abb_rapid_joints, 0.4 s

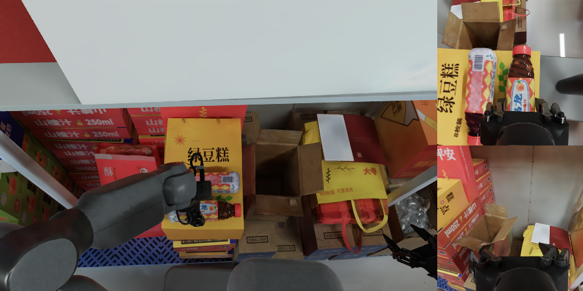R joints 43 -55 -65 123 56 -33 -52, 294 -455 42, 76 31 -57, 36 -93 -3, 89. L joints 77 72 -53 -127 -99 23 28, 324 93 39, 11 -23 -97, -99 -11 -9, 56. Camera 33 57 1077, 43 0 -90, 4 -100 2
T_ROB_R: MoveAbsJ [42.6,-55.5,-65.3,123.0,56.2,-33.4,-51.9], vmax, fine, tool0;
T_ROB_R: g_MoveTo 89.4;
T_ROB_L: MoveAbsJ [77.0,71.7,-53.2,-127.2,-99.2,22.9,28.5], vmax, fine, tool0;
T_ROB_L: g_MoveTo 56.2;

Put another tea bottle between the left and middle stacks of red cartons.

T_ROB_L: MoveAbsJ [76.5,71.5,-53.3,-127.0,-99.2,22.8,28.1], vmax, fine, tool0;
T_ROB_L: g_MoveTo 17.3;
